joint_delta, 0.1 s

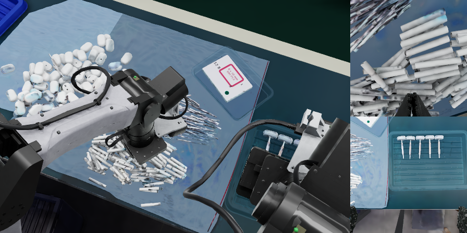R joints -14 77 100 -85 -6 -12, 273 -228 312, 48 -1 -88, -1 -100 1, 94. L joints -24 110 80 -62 0 11, 311 43 49, -5 2 -100, -57 -82 1, 4. Camera 66 -131 890, 38 15 -91, 37 -93 0

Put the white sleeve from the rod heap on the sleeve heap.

R500500500500500500501 L495496490521498495497
